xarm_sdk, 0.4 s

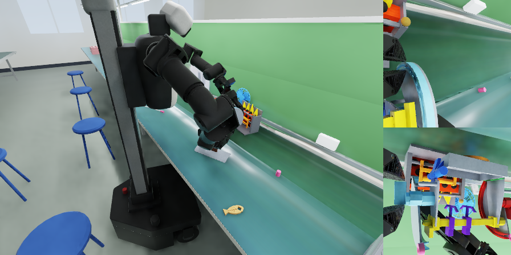R 418 -117 116, 78 63 -4, -1 8 100, 37. L 493 -53 144, 31 -70 -64, -95 -18 -27, 11. Camera -78 -940 647, 23 83 -51, 96 -27 0
right.set_servo_cartesian([417.8, -116.7, 116.2, 92.5, 3.6, 129.2])
right.set_gripper_position(339)
left.set_servo_cartesian([493.3, -52.9, 144.0, -157.2, -45.8, -96.1])
left.set_gripper_position(104)

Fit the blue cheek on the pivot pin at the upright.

right.set_servo_cartesian([418.0, -116.6, 117.4, 92.3, 3.9, 129.2])
right.set_gripper_position(477)
left.set_servo_cartesian([492.7, -53.4, 143.5, -157.2, -45.8, -96.1])
left.set_gripper_position(0)
